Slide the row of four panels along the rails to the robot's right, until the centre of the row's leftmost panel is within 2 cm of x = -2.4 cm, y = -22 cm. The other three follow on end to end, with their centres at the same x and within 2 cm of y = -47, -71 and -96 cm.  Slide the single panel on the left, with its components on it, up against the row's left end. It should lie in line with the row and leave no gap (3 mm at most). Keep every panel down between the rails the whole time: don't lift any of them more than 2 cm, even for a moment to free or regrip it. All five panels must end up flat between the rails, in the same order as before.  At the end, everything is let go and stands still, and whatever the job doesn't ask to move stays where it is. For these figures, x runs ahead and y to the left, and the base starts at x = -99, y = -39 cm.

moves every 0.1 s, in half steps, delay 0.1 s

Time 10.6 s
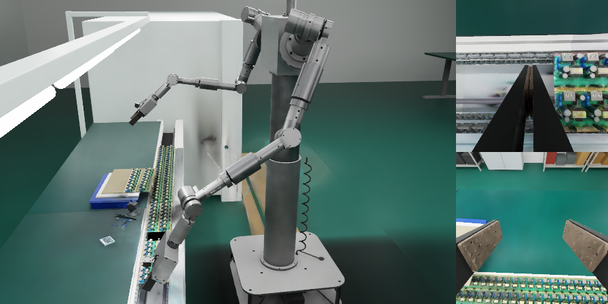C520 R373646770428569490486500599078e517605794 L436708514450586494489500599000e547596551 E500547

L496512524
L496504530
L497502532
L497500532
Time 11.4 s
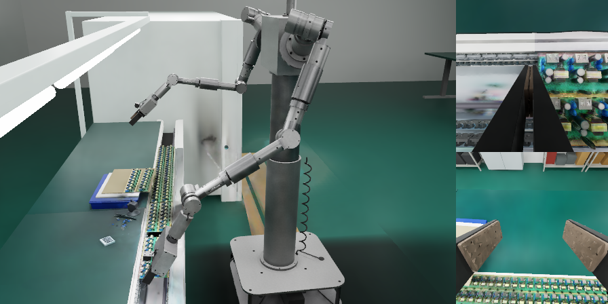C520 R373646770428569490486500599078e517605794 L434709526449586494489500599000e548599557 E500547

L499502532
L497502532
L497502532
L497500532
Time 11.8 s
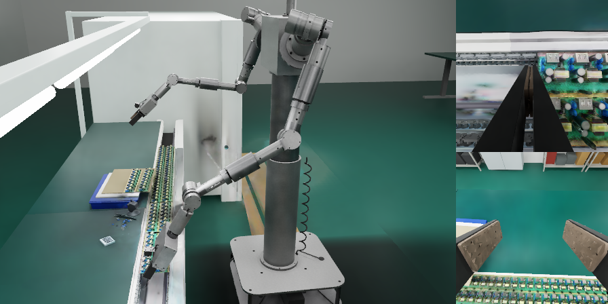C520 R373646770428569490486500599078e517605794 L433709533449586494489500599000e549601560 E500547

L497500532
L498502530
L499502532
L497500532
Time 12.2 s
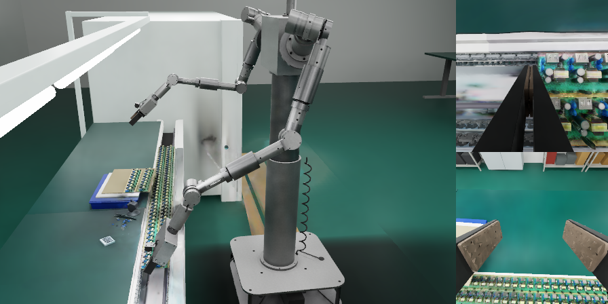C520 R373646770428569490486500599078e517605794 L432709539449586494489501599000e550602563 E500547

L497502532
L497502532
L500502530
L498502526
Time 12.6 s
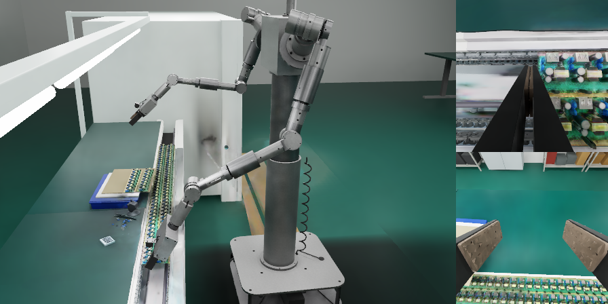C520 R372646769428569489486500599078e517605794 L432709546449586494489501599000e551603567 E500547

L498502516
L499500508
L503498496
L504496486
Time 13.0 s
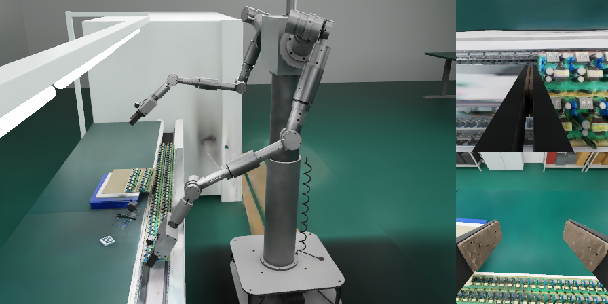C520 R372646769428569489486500599078e517605794 L432709548449586494489500599000e552603567 E500547

L509472483
L515452484
L518444489
L522444491
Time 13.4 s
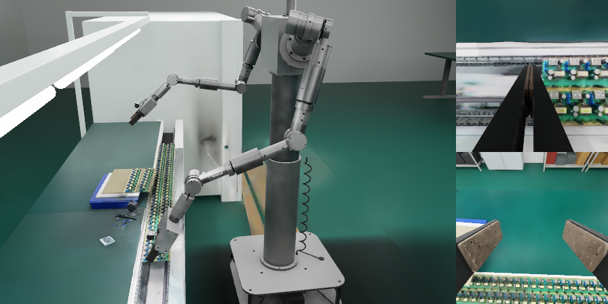C520 R372646769428569489486500599078e517605794 L434700545449586495489500599000e556603566 E500547

L515470496
L504496499
L502502498
hold
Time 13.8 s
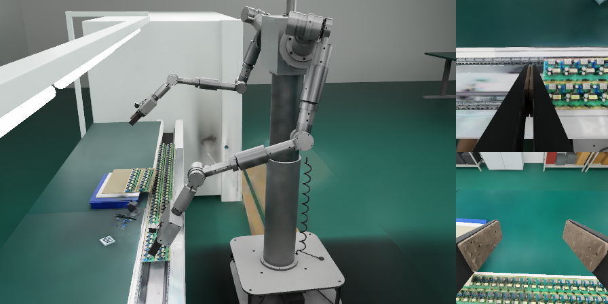C520 R372646769428569489486500599078e517605794 L436696544449586494489500599000e561603565 E500547

hold
L504474499500500498540
L512450498500500498540
L517442496500500500540
L519442495500500500540
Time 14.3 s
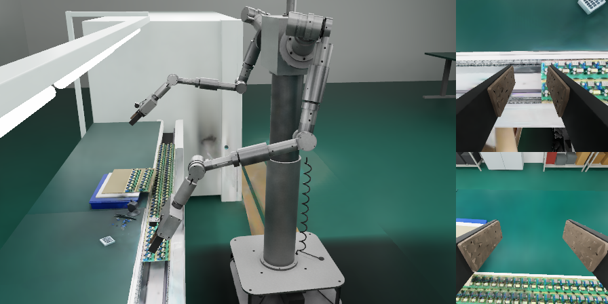C520 R372646769428569489486500599078e517605794 L437688545449586495490500599046e563603564 E500547

L517456494500500500526
L512466498500500500505
L506482499
L502496498
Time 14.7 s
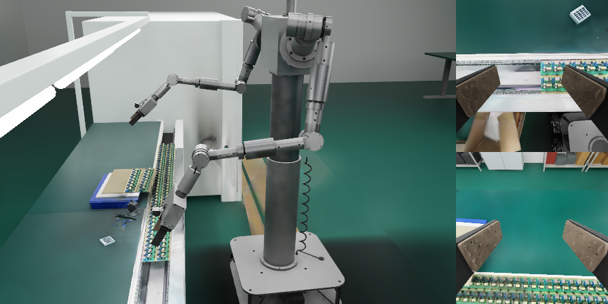C520 R372646769428569489486500599078e517605794 L440679544449586495490500599078e567603563 E500547

hold
hold
hold
hold
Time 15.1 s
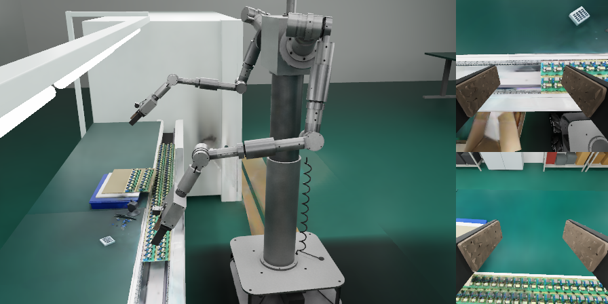C520 R372646769428569489486500599078e517605794 L440679544449586495490500599078e568603563 E500547

hold
hold
hold
hold
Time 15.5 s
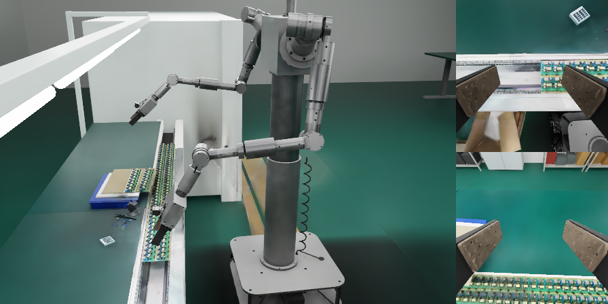C520 R372646769428569489486500599078e517605794 L440679544449586495490500599078e568603563 E500547

hold
hold
hold
hold
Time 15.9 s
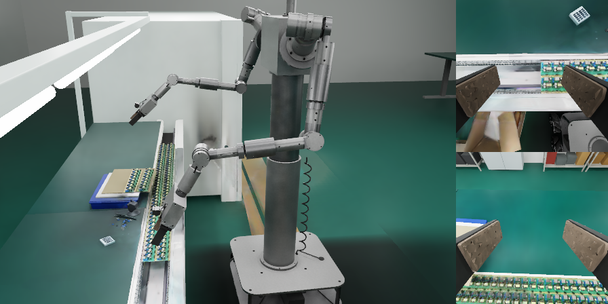C520 R372646769428569489486500599078e517605794 L440679544449586495490500599078e568603563 E500547

done
